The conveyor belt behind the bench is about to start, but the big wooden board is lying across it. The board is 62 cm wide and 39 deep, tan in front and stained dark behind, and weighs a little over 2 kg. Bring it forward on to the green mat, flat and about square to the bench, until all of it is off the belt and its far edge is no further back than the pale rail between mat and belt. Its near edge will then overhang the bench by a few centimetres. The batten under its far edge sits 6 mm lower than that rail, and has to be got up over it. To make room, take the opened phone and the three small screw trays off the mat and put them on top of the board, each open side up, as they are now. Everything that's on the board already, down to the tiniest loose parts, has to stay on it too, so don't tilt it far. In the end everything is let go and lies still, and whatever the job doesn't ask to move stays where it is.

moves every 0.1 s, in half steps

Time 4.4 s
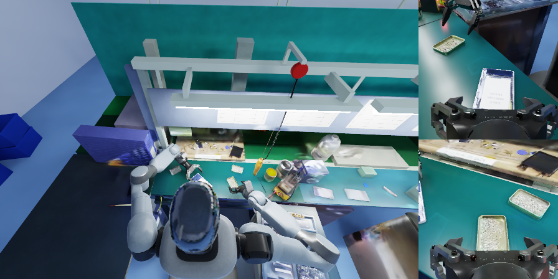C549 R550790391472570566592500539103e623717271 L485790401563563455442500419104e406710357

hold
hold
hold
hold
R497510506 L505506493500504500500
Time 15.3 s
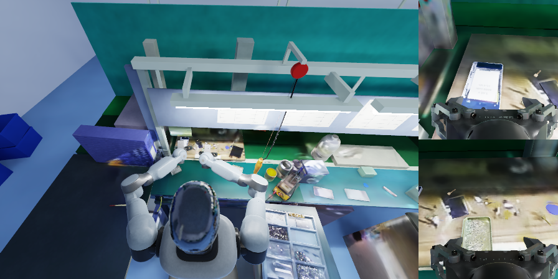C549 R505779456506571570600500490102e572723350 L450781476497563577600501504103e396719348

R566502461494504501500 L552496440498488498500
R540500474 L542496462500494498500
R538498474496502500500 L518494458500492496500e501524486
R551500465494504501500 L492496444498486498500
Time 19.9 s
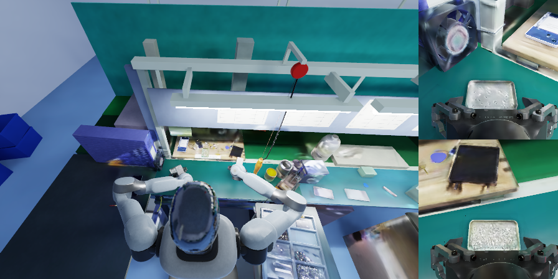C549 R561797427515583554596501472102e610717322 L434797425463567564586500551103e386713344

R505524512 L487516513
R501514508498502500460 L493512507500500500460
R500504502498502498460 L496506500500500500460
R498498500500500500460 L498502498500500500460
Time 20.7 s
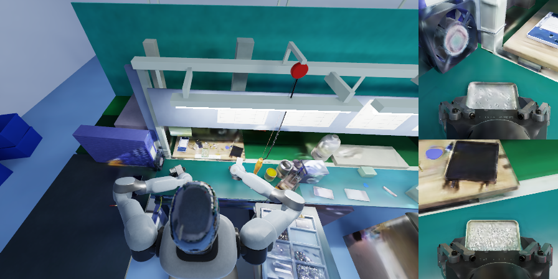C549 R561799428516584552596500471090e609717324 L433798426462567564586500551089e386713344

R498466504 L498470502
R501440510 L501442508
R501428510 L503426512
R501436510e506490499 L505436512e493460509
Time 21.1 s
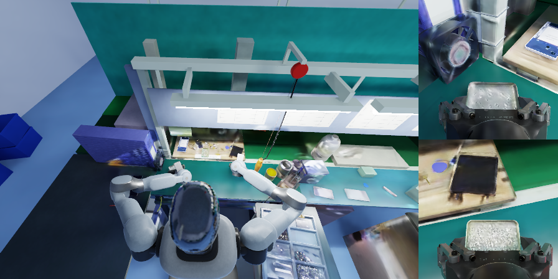C549 R561789429516584552596500471090e610714324 L433788427462568563586500551089e384708344

R499456508e504494500 L505454508e497464510
R500482502 L502478504
R500492500 L500490502
hold
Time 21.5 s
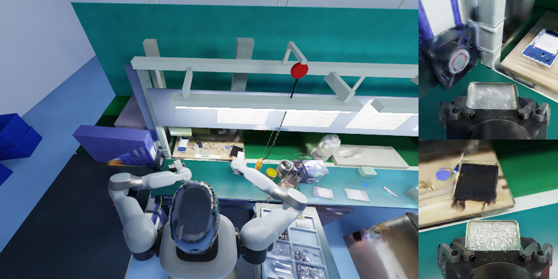C549 R561785429516583553596500471090e610714325 L433784428463567564586500551089e384705345

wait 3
R487498511500498500490 L514498515502506500490
R472496523500496500490 L527498527502512500490
R453496535502492500490 L540496542500518500490
R446498542500490500490 L547494549500522500490
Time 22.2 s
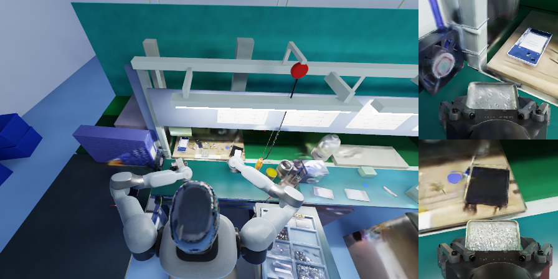C549 R555784434514583554597500475090e606715329 L440784434470567567591500541089e385704347

R452500537500492500490 L541494544500520500490
R454498539500494500490 L541496544500518502490
R448500541500492500490 L547496549500522502490
R444498544500490500490e462488544 L547496551502522500490
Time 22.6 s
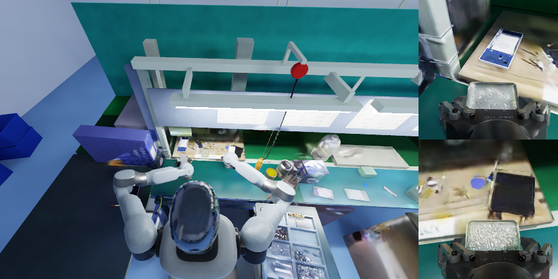C549 R544784442510583554598500481090e599716337 L450783443480567571596500527089e389703350

R448498541500492500490e462484544 L541496552502520500490
R448498543500492498490 L547496551500522500490
R446498542500492500490 L545494550500522500490
R448500543500492500490 L543494552500520502490
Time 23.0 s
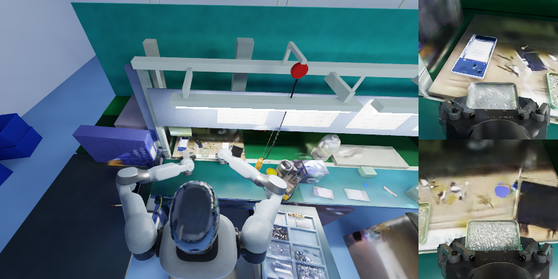C549 R533783450507583555599500487090e591714344 L460783452492567573599499511089e392702352

R452498543500492500490 L541498550500520502490
R455498537500492500490e461478534 L539496544502518500490e519510508
R473500527e475474527 L519498532502512502490e510514503
R482508522502498498490 L520508522500508500490
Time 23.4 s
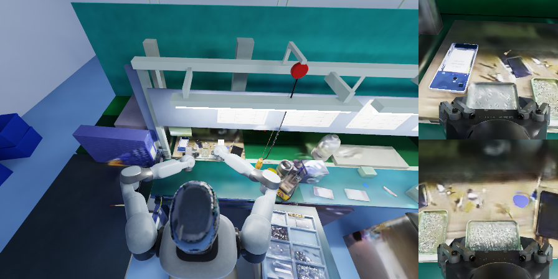C549 R525783456504583555600500492090e584711350 L466783460500567574600500499089e396703354

R482516516 L520514518500506500490
R481518514500498500490 L516514516500506500490
R485514512e485484514 L511514513
R491514509e489478513 L507514511498504500490
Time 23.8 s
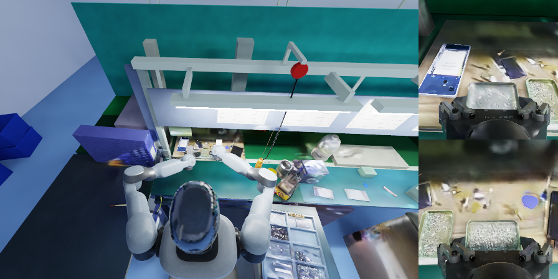C549 R521786459503583555600500493090e580710352 L470785463504567574600500495089e398704355

R495508509 L505514506
R498510504 L498514502
R498514500 L500516500
R498516500 L502514500
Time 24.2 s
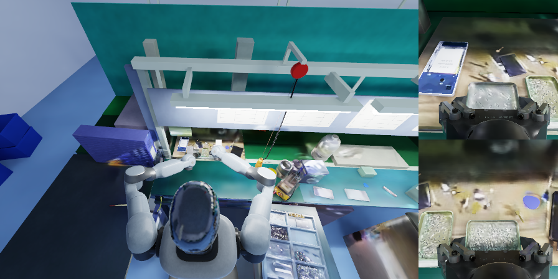C549 R521787459504583555600500493090e580708353 L470787463504567574600500495089e399705356

R496516500e497486506 L500512500
R498510500e499484506 L502508500
L502504500
hold
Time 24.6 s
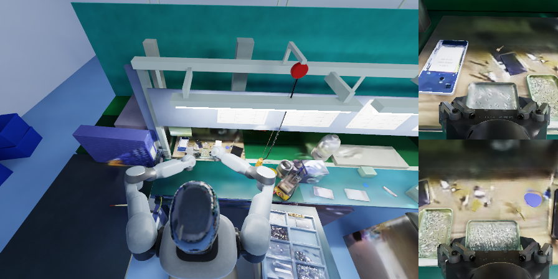C549 R521789459504583555600500493090e579707354 L470788464504567574600500495089e400706356

hold
R498500502500498500514 L502502500500500500515
R498500502500498500513 L502502500500500500515
R500500500500500500512 L500502500500500500514
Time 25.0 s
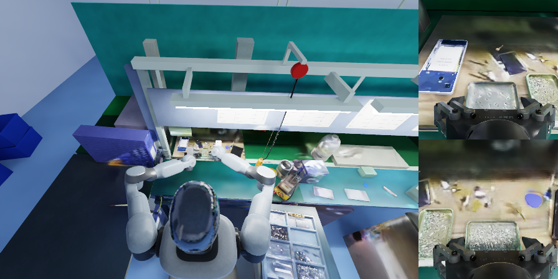C549 R521789460503583555600500494100e579707354 L470789463504567574600500495100e400706356

L500500500500500500505
hold
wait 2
R499480492 L499486494
R498460484 L499472490
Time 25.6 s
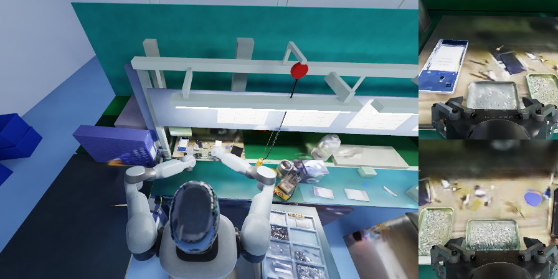C549 R521787458504584555600500493102e581706353 L470787463504567574600500495103e399705355

R519452474510498499500 L494458482502500500500
R541460464518498498500 L491450475504500500500
R535482464512500499500 L496464480
R531498465514498501500 L486484477510502497500
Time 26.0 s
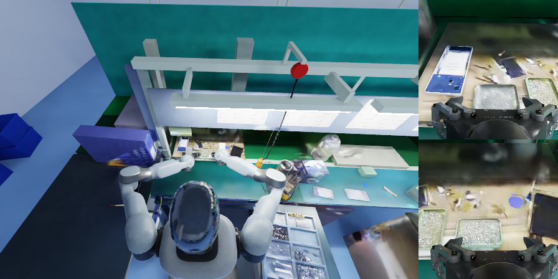C549 R527780453504577563600500493102e592705347 L467780459504565576600500495103e393703353

R547500465522498500500 L465496469518502498500e450520459
R564514455522500498500 L452512459516502500500e445526453
R552512457524498498477 L461514456516502498477
R552510457524498500477 L460506462520500496477
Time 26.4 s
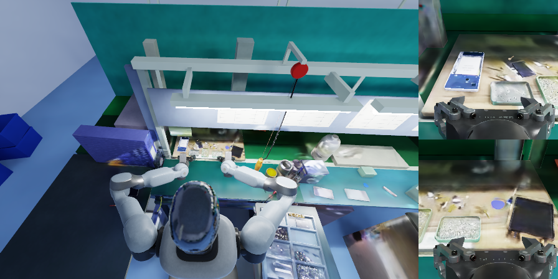C549 R539780447505564577600500493091e603707336 L458780453504553585600500495091e384706344

R558512456522498500483 L458516460516500498483
R558518462522498498500e543524433 L458524466516502498500
R561526468524500498500e536530436 L455528474518502498500
R559530470522502500500 L451536475516500500500
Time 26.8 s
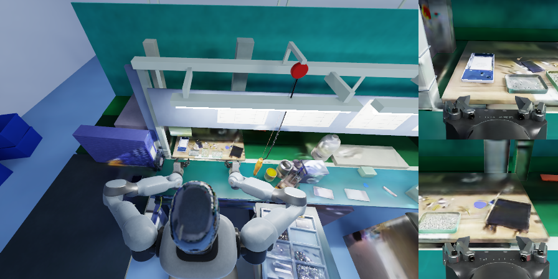C549 R551783441505549587600500494080e612711324 L449784447506541591600500494080e377709337

R554532478520500498500 L462534486514500501500e487530469
R545532487518500498500 L471528495510500499500e494530477
R543532492514502499500 L474524499508498499500
R538526494510502499500 L478514502508498499500
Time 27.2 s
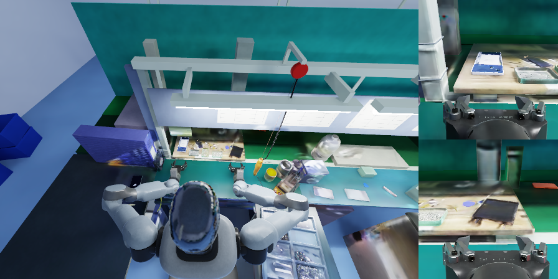C549 R558788438505538593600501494080e614714319 L443789446506534594600500494080e376714333

R532520497508500497500 L486514501
R524514498 L492510501502500500500
R520512498504502500500e501514488 L494506501504500500500
R518510500506502499500e499514488 L494508501
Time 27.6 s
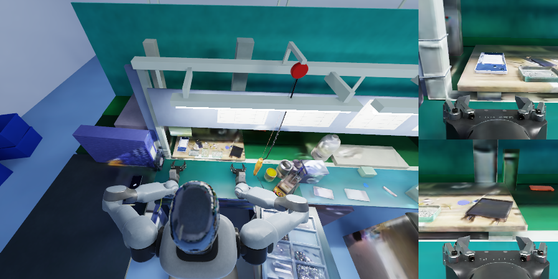C549 R562791438505534594600500494080e614715317 L441791446506532595600500494080e376715332

R518512498506500499500 L494510499502500500500
R512508501 L494506501
R512510499504500498500 L496508500502500502500
R514510499 L496506502504500502500
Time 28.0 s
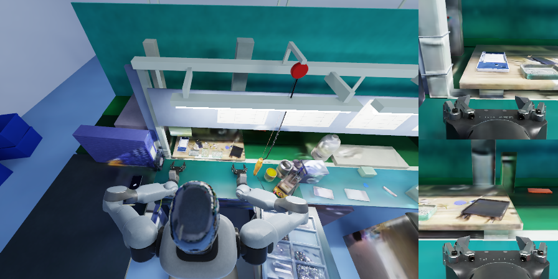C549 R564792438505530595600500494080e614717316 L441792446506530595600500494080e376716332

R510512499502502500500 L496506500
R506504499 L496506500
hold
hold
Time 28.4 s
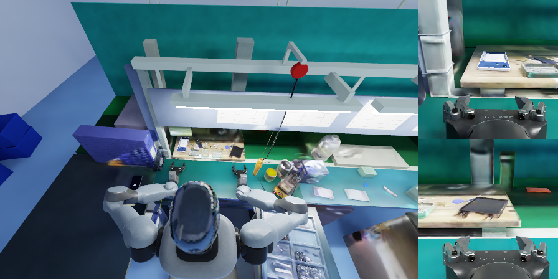C549 R565793438506530595600500494080e613718317 L440793446505529595600500494080e377717332

hold
R505508514 L501506512
R507516525 L503514526
R508518537 L500516538
R508514543 L496512543
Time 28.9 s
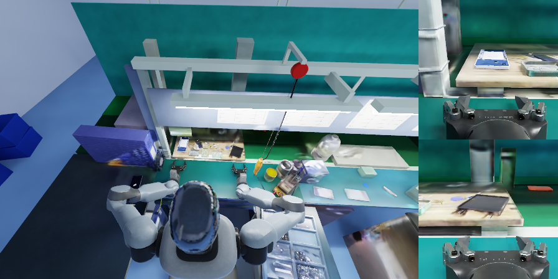C549 R565796443506530595600500494080e611720319 L441796451506529595600500493080e380719334

R508508541 L496508541
R508504537 L496504537e514516503
R507502533 L497500532e510514501
R505498530e490512505 L495500529
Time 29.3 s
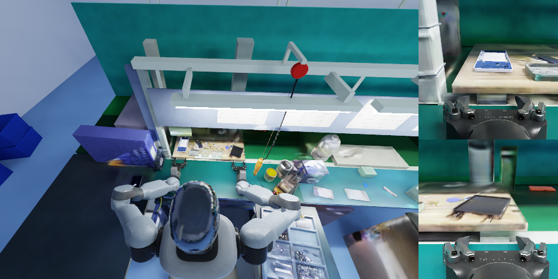C549 R566797450506529595600500494080e608721322 L441797458506529595600500494080e383721336

R506498518500500500460e494510499 L496502517500500500460
R503500506500500500460 L497498506500500500460
R502504500500500498460 L496496502500498500460
R498502500500500500460 L498496502500500500460
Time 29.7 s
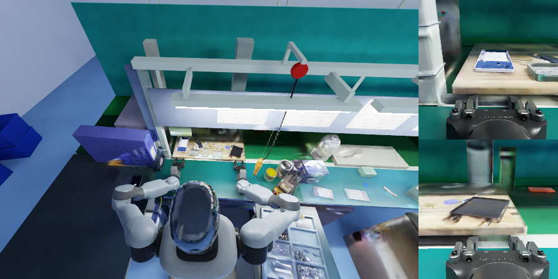C549 R567797451506529595600500493050e607722322 L441797459506529595600500494050e383722336

R498500500500498500460 L500496502500500498460
R498500500500498500460 L500496502500500498460
R498502500500500500460 L500496502500500500460
R498496500498500500490 L500492502
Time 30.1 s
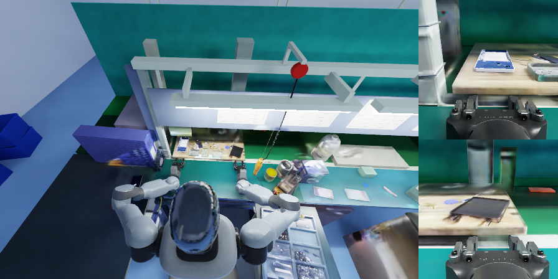C549 R567797451506529595600500494050e608722321 L441797459506530595600500494050e383721336

R498490500496500500490 L500486502496500500490
R498482502494500501490 L500478502
R498474504494500501490 L502470504496500498490
R498472504 L503470506
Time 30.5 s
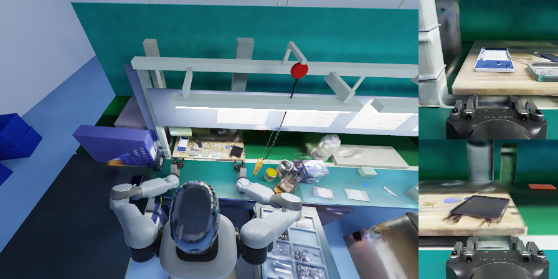C549 R567796450506534594600500494050e609720321 L441796458506534594600501494050e382719336

R499474506498500500490 L503470508500500498490
R501480506 L503476508
R501484506 L503480508
R501486506 L503484508
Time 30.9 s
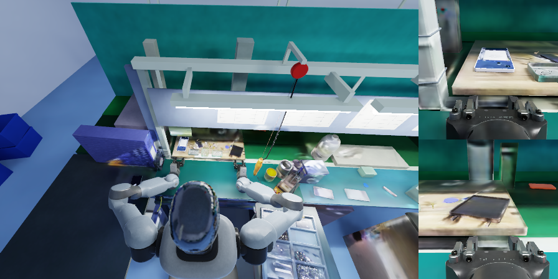C549 R567794450506535593600500494050e610719321 L441794458506536593600500494050e381718336

R501486506 L503484508
R501486506 L503484508
R501488506 L503484508
R501488506 L503486506
R501490506 L503488506
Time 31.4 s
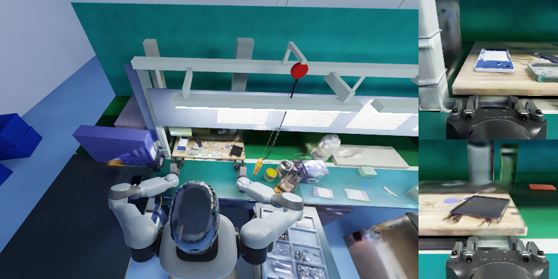C549 R566794451506535593600500494050e610719321 L440794458506535593600500494050e381718336

R501492506 L503490506
R502494504 L504492504
R502494504 L504494504
R501496490 L503494490
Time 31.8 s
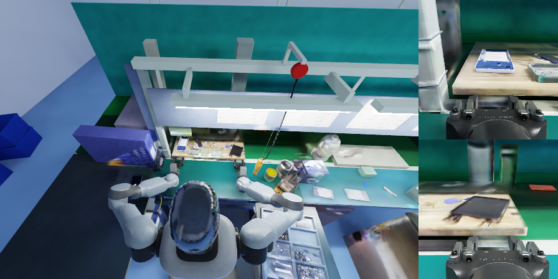C549 R566793451506535594600500494050e610718321 L440793459505534594600500494050e380718336

R500496478 L502496478
R498502460 L500502460
R495510448 L497510448
R494514442 L496516440
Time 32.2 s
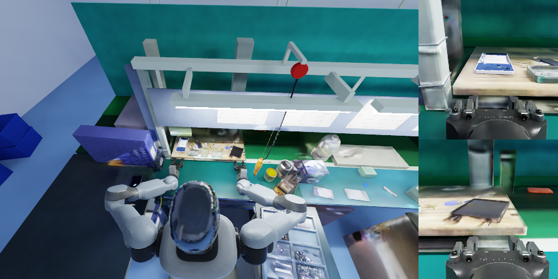C549 R566790445506533594600500494050e613717318 L440790453506533594600500494050e377717333

R492516443 L496518440
R494516442 L496516440
R494516440e515506466 L496516438e476508464
R494516440e514506464 L496516438e478510464
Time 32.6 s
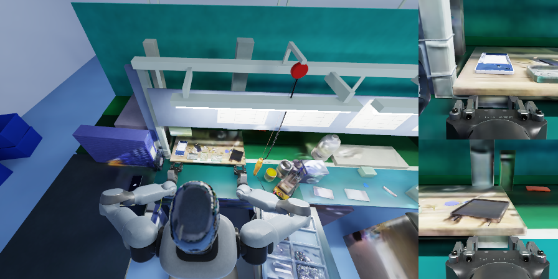C549 R564791435506533594600500494050e616717313 L439790443506532594600500494050e373716328

R494516440 L496516440
R496514442 L498514442
R498514442 L500514440
R498516440 L500516438
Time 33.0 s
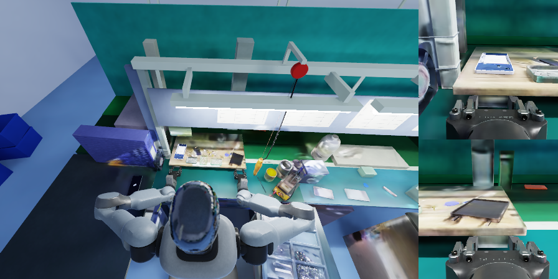C549 R564790427506533594600500494050e618716308 L438790435506532594600500494050e370716323

R498516440 L500518438
R498516440 L500518438
R498516440e511500467 L500516438e484506465
R498514440e510500465 L498516438e484506463
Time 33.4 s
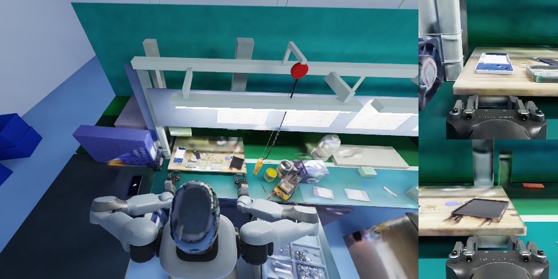C549 R563791416506533594600500494050e620715303 L437790423506532594600500494050e366715318

R498514440 L498514438494500501490
R498508442494500501490 L500508440492500501490
R498504442494500501490 L500506440492500501490
R498502442492500501490 L500502442492500501490
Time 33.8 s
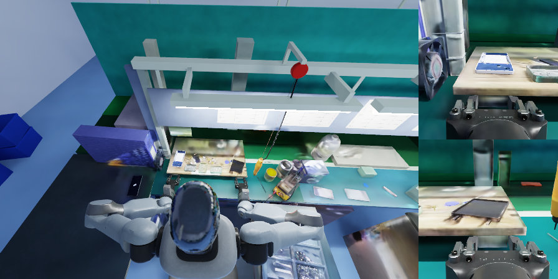C549 R563789406506534594600500494050e623713298 L437789414505534594600500494050e363714313

R498498444490500501490 L498498444490500501490
R497492448488500499490 L499492446488500501490
R497490448488500499490 L499490448488500501490
R497488450488500501490 L499488450488502501490e482482466
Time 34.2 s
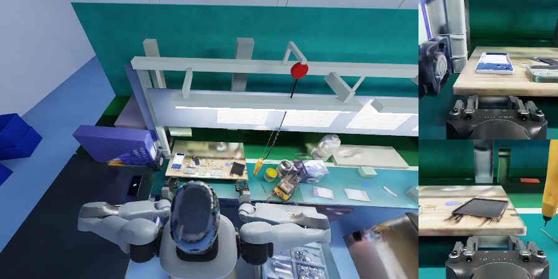C549 R562785398506539592600500494050e625707294 L436785406505539592600500494050e360709309

R499488452488500501490 L499488452488502501490e482480466
R497488454488500501490 L499488452488500501490
R497486454488500499490e511476469 L499486452488500501490
R497486454490500499490e509476469 L499486454488500501490
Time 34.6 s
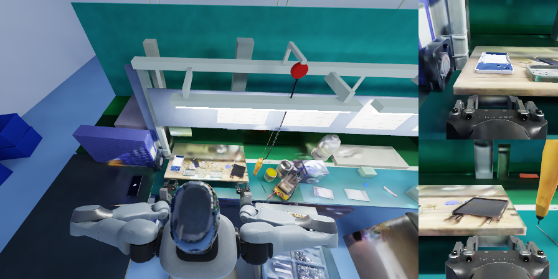C549 R562780391505544589600500494050e628702289 L436780399505544590600500494050e357705303

R499486454490500501490 L499486454488500501490
R500492456490500501490 L500492456490500501490
R498496458492500501490 L500496456492500501490
R498504458494500501490 L498502458492500501490
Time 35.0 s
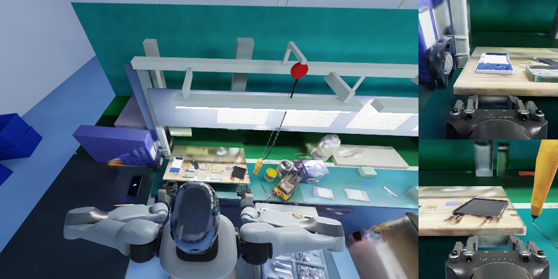C549 R561776385505547588600500494050e629697286 L436776392505547588600500495050e355701300

R498508458 L498508458492502501490
R498512460 L498510460494502501490
R498514460 L498512460
R500514462 L498512460
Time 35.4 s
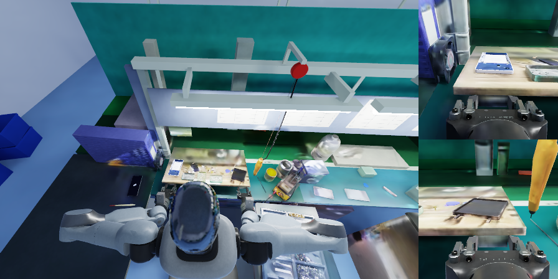C549 R561775379505547588600501494050e629695284 L435776387506548588600499494050e354699297

R500514462 L500512460
R500514462 L500514460
R500516460 L498514460
R500520458 L498518458498500502490
